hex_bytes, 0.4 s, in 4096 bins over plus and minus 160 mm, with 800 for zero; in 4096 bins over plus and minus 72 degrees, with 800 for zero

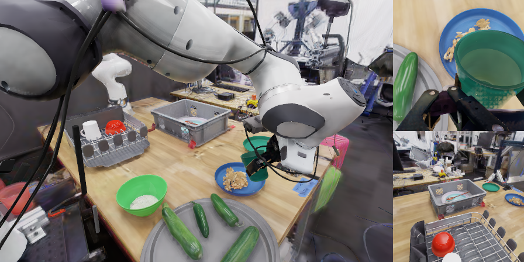R 169 383 519, -31 82 48, 83 -2 55, 65. Camera 502, -2 43 90, 100 5 0

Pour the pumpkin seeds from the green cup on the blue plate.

6D18BA89B7F3649820B50
